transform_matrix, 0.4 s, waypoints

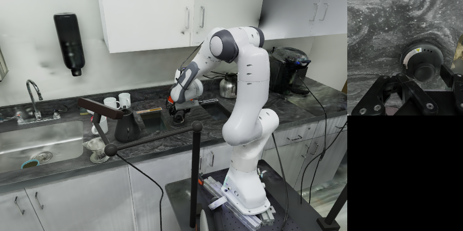R 530 106 38, 19 0 -98, 2 100 0, 62. Camera -610 534 763, 82 -28 -50, -33 -95 0
matrix: -0.981 0.021 0.195 0.530 0.020 1.000 -0.004 0.106 -0.195 0.000 -0.981 0.038; gripper: 0.062

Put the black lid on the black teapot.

matrix: -0.981 0.020 0.195 0.531 0.020 1.000 -0.003 0.107 -0.195 0.001 -0.981 0.039; gripper: 0.022
